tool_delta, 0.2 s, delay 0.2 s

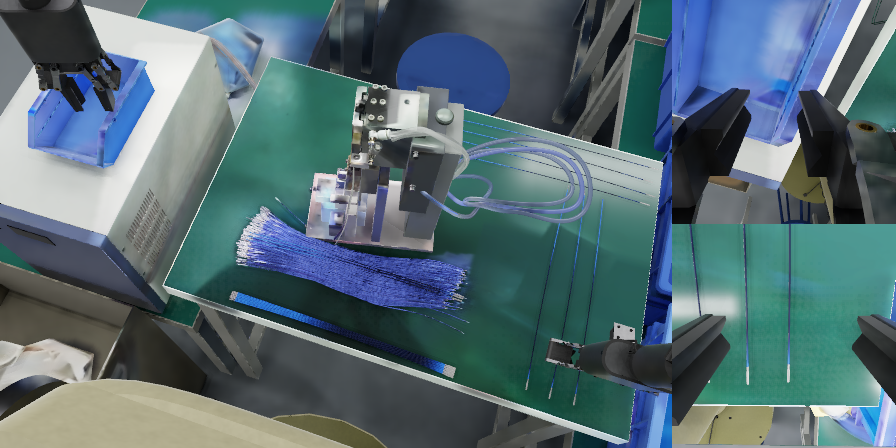R 372 900 185, 7 98 20, 95 -1 -32, 76. L -363 744 548, -2 100 -1, 100 2 2, 32. Camera 938, 0 91 42, 100 0 0

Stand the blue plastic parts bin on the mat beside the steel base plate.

R498496501500500500502 L531447501499500524501
